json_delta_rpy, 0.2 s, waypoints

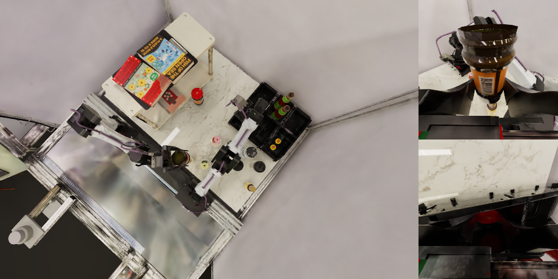R 561 -231 34, 30 40 -87, 95 -9 29, 66. L 132 -144 238, 64 -75 18, -76 -65 -2, 64. Camera 200 -243 1024, 9 9 -99, 64 -77 -1

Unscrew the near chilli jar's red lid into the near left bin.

{"right": {"position": {"x": 5.2, "y": 4.4, "z": 4.1}, "rotation": {"roll": 2.0, "pitch": -1.4, "yaw": 0.5}, "grip": 0.58}, "left": {"grip": 0.54}}
